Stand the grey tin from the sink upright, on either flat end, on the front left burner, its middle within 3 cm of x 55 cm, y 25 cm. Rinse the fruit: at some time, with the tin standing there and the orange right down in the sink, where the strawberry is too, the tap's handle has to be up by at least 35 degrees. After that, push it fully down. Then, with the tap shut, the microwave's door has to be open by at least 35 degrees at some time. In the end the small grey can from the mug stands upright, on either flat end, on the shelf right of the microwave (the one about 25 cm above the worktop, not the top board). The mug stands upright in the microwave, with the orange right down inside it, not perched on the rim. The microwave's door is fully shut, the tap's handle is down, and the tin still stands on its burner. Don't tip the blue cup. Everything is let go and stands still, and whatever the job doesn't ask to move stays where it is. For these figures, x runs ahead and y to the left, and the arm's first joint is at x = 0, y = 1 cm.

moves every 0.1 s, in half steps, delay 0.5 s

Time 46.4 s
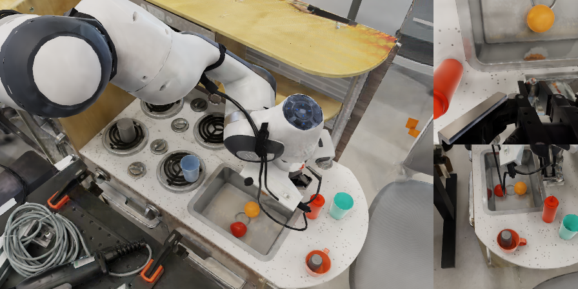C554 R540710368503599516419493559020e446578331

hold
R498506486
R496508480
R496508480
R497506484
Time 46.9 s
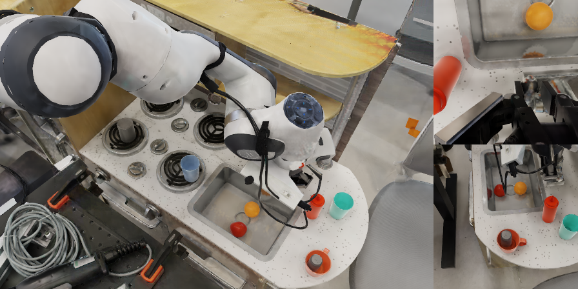C554 R540710369503599517419492558030e446578331

R501502489
R503500495
R504498499
R503486497510500493500
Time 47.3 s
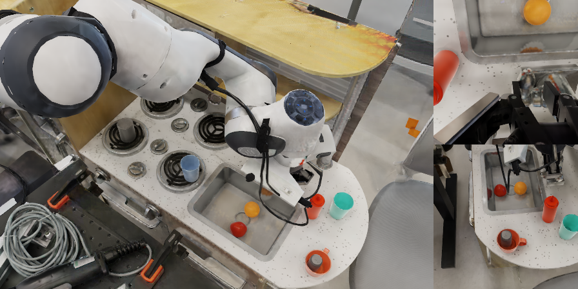C554 R540710370503599517419492558033e446578331

R500474494519498488500
R494462487528498483500
R486452483534498481500
R483456486525496488500
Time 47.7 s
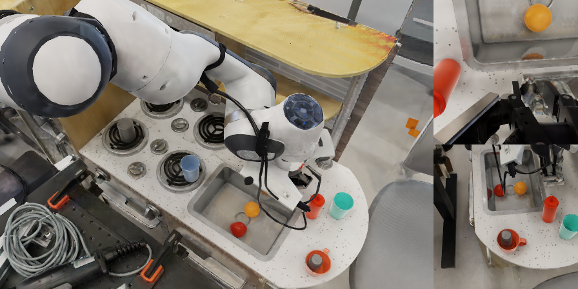C554 R539710368502599516420492559033e446577331

R483462493515496495500
R487472500508496498500
R491480505
R491490505502498499467
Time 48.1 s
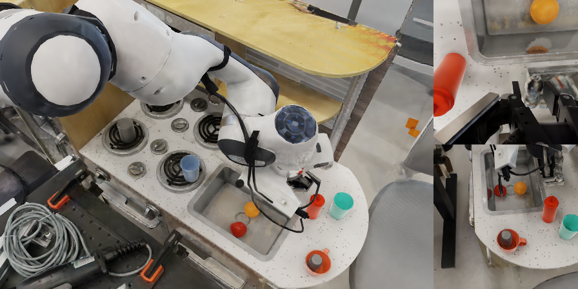C554 R541709367512596527420493559033e447574329

R492494502500498500467
R496496499500498500471
R497496499500498500482
R499496498500498500492
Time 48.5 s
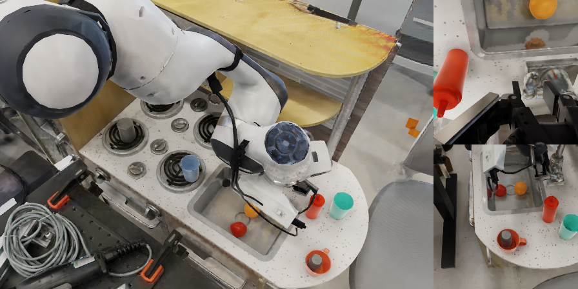C554 R540704366514593533419491558033e448568326

hold
hold
hold
hold
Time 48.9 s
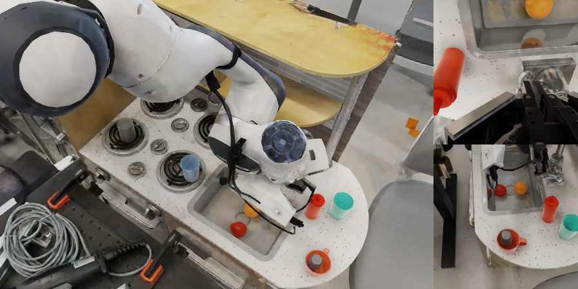C554 R539704366513593533419491558004e448567326

hold
hold
hold
R500514500502500499500
